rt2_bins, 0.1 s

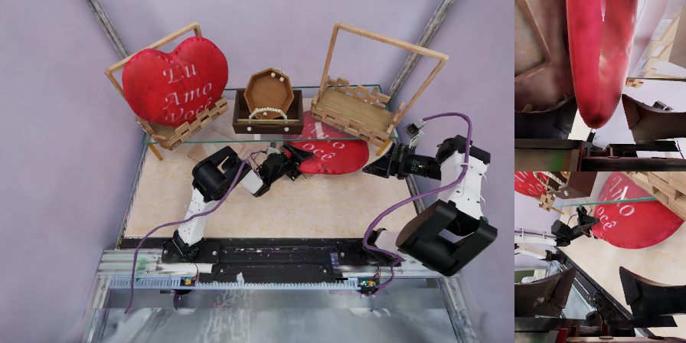R 233 -300 215, 54 70 -47, 35 -69 -63, 88. L 348 -118 65, 66 -71 -26, 18 -18 97, 88. Camera -135 38 863, 48 4 -88, 2 -100 -4

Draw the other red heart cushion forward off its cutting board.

0 128 128 128 128 128 128 1 129 127 128 128 128 128 2
